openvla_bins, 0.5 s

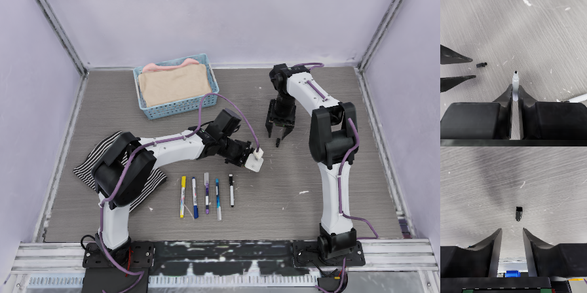R 196 -43 1049, 0 51 86, 98 19 -11, 39. L 101 44 979, 79 37 49, -40 91 -4, 8. Camera 949, -2 -49 -87

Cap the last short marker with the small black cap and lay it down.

128 128 128 128 128 129 115 120 143 125 65 97 119 0
